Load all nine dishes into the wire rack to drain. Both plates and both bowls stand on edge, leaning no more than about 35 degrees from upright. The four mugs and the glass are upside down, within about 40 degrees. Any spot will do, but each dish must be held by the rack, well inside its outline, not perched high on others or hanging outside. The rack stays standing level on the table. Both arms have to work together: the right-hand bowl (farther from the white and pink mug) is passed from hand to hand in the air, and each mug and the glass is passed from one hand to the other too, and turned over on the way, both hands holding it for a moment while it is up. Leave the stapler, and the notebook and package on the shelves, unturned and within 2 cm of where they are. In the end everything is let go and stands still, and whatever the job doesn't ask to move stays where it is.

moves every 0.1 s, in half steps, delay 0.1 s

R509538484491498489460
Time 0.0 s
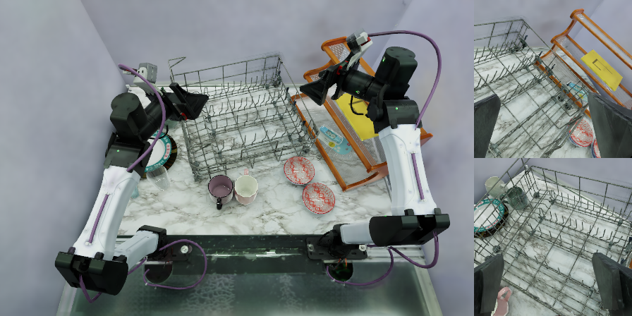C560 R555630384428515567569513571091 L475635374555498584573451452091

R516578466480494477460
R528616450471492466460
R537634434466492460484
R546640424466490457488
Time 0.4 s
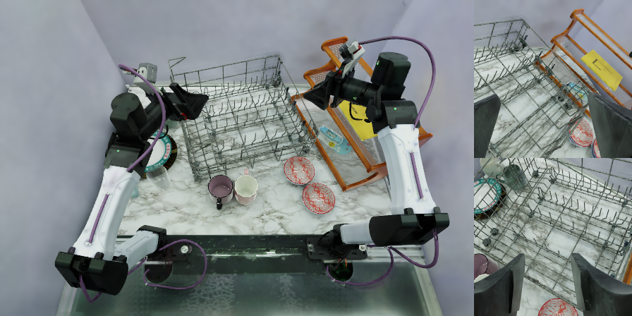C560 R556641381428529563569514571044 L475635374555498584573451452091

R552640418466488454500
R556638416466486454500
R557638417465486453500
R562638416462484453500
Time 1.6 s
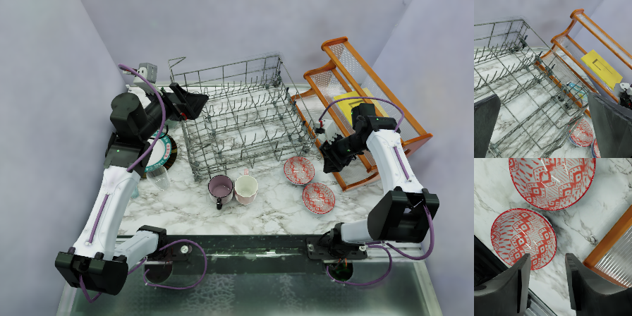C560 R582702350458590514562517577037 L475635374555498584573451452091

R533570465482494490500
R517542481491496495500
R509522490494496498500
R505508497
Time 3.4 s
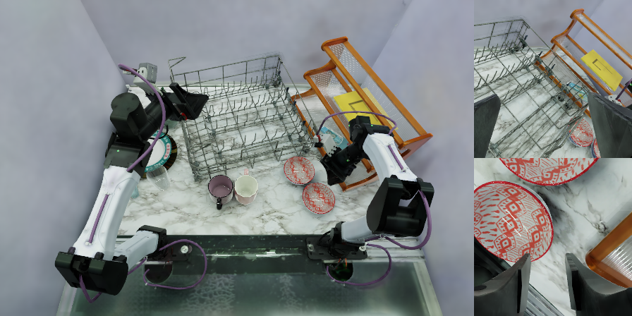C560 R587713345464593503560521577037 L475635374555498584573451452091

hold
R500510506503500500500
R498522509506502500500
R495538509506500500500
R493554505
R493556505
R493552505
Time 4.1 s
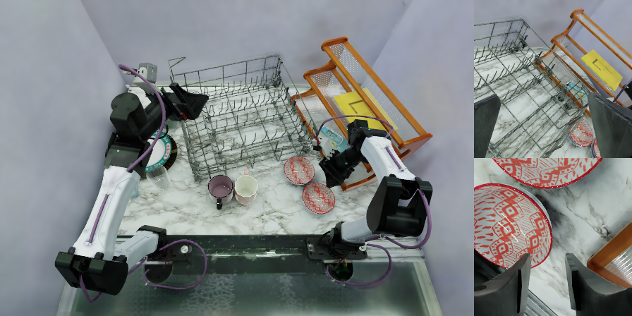C560 R587718344464593503560521577037 L475635374555498584573451452091

R492544506
R491538508
R492532506
R492530506503502500500
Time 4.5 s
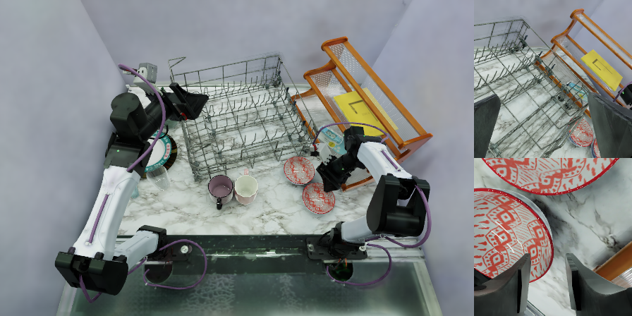C560 R587724343464593503560521578037 L475635374555498584573451452091

R493528505
R493522505
R494520500
R493520499499504501500
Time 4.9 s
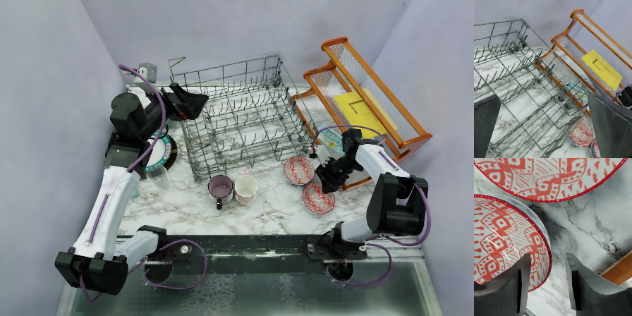C560 R586727343464593504559520578037 L475635374555498584573451452091

R493522496
R494518498
R494514500
R493510502
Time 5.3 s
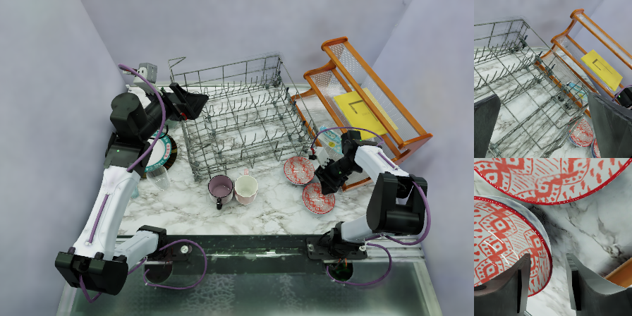C560 R586728343464593503560520578037 L475635374555498584573451452091

R494508500
R494508500
R494508500
R494508500
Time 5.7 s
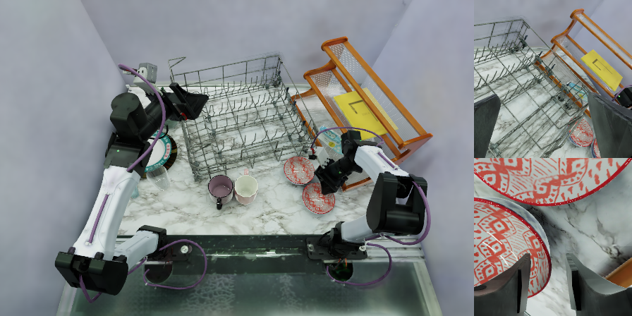C560 R586728343464593504560520577037 L475635374555498584573451452091

R494506500
R497502500
hold
hold
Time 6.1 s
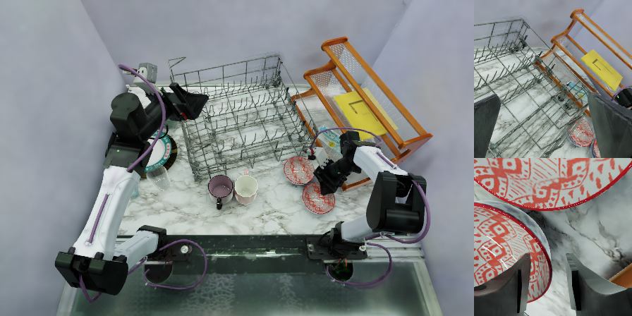C560 R586729343464593503561521577037 L475635374555498584573451452091

hold
R499498499500500500464
R499500499500500500464
R500470476492498501477
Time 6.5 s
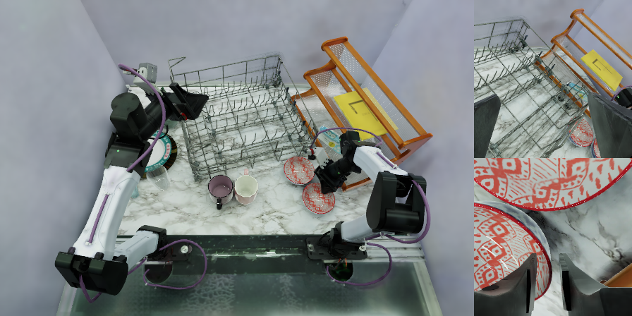C560 R585729343463593503561521576016 L475635374555498584573451452091

R507446456486496498494
R511402467496498499495
R515364484508500499500
R507332528530512500496
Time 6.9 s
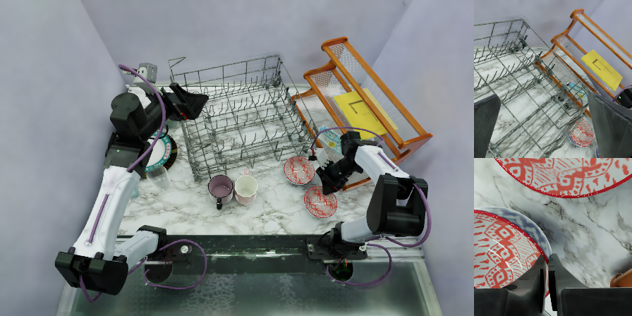C560 R585724339462592499561526575006 L475635374555498584573451452091

R499322552540520503496
R483330570544526507496
R471338584545528513496
R465342597548528516496 L518520516495496514460
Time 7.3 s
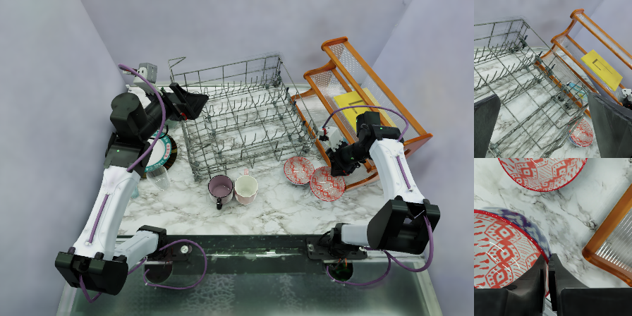C560 R586700349463591521567510573006 L475635374555498584573451452091

R457340606551528518496 L534542531489490528460
R459336624558530519496 L573558544484492542460
R462336640562532520496 L596556548485494551483
R457354660564532522496 L608558550485494556488
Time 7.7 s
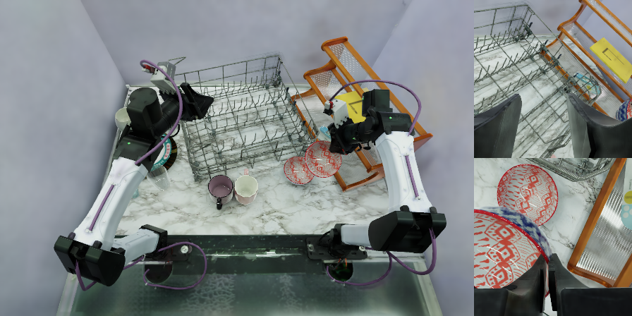C560 R580680362462581544575500566006 L484642378555511583578456455043

R455368674565532523496 L608554547488494559500
R443404676561530525496 L606554546492494560500
R434426677558530525496 L606558543494494558500
R421452649553524525496 L600556538496494553500
